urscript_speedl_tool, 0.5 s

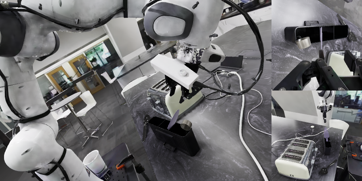R 38 255 502, -45 80 40, -41 -58 71, 43. Camera 522, -16 30 94, 88 47 0

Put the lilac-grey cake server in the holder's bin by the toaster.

speedl(in_tool([-0.003, -0.010, -0.002, -0.03, 0.02, 0.00]), a=5)
rq_move(133)
